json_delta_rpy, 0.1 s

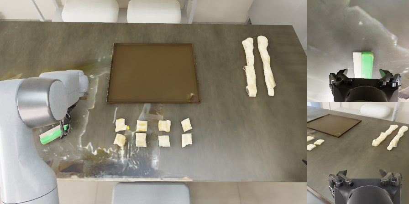R 302 -569 149, 71 38 -60, 50 -87 3, 89. L 433 422 18, -31 47 -83, -83 -56 0, 89. Camera 143 9 843, 47 -1 -88, 0 -100 1

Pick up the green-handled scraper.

{"left": {"position": {"x": 0.1, "y": 0.2, "z": -1.8}}}
